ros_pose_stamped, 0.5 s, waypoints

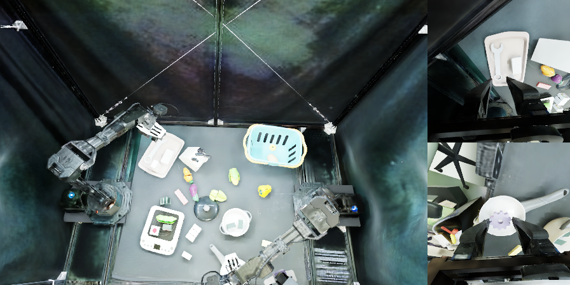R -288 -96 44, -5 6 -100, 96 29 -3, 53. L 271 282 127, 0 0 -100, -48 -88 0, 32. Camera -242 4 1248, 41 0 -91, 1 -100 1
right_pose: {position: {x: -0.2883, y: -0.0959, z: 0.0443}, orientation: {x: -0.595, y: -0.803, z: -0.009, w: 0.037}}
right_gripper: {position: 0.0525}
left_pose: {position: {x: 0.2711, y: 0.2816, z: 0.1273}, orientation: {x: 0.968, y: -0.249, z: 0.001, w: 0.001}}
left_gripper: {position: 0.0317}

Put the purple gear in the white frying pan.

right_pose: {position: {x: -0.2842, y: -0.0978, z: 0.0183}, orientation: {x: -0.595, y: -0.803, z: -0.007, w: 0.029}}
right_gripper: {position: 0.0604}
left_pose: {position: {x: 0.2710, y: 0.2820, z: 0.1266}, orientation: {x: 0.968, y: -0.250, z: 0.001, w: 0.001}}
